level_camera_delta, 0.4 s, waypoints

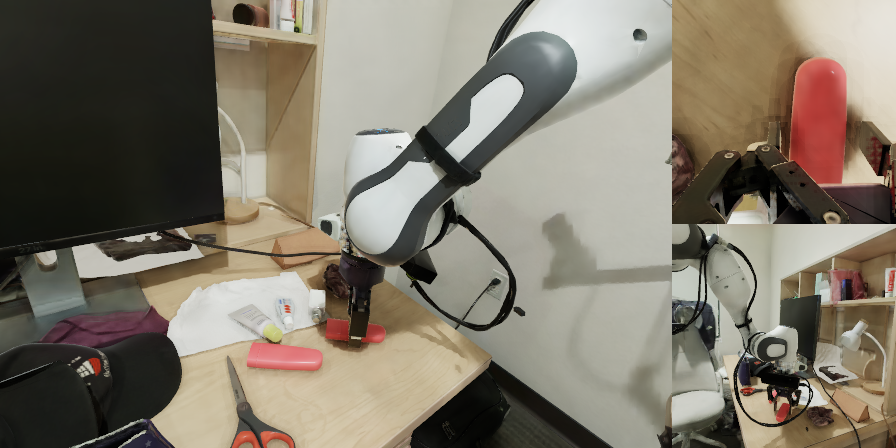R 73 424 463, 2 100 -2, -5 -2 -100, 62. Camera 440, 4 43 90, 100 -9 0

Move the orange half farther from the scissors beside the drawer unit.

R498502502502501502501
